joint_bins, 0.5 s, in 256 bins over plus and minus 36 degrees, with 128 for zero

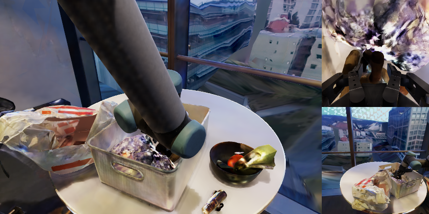R joints -205 -55 117 -163 -74 158, 602 -59 83, 28 17 -95, 1 98 18, 53. Camera 70 -285 534, 81 36 -47, 39 -92 -2

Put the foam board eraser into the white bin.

130 73 144 185 131 108 176
